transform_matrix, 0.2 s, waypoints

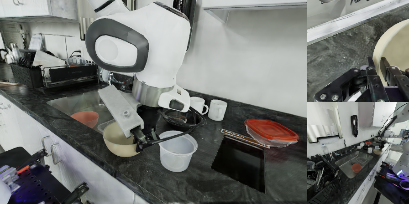R 307 -245 212, 8 22 -97, 35 91 24, 14. Camera 16 -461 490, 80 48 -36, 54 -84 8
matrix: -0.934 0.347 0.084 0.307 0.357 0.907 0.224 -0.245 0.001 0.240 -0.971 0.212; gripper: 0.014

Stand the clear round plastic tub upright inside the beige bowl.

matrix: -0.936 0.343 0.082 0.304 0.353 0.908 0.228 -0.259 0.004 0.242 -0.970 0.252; gripper: 0.026
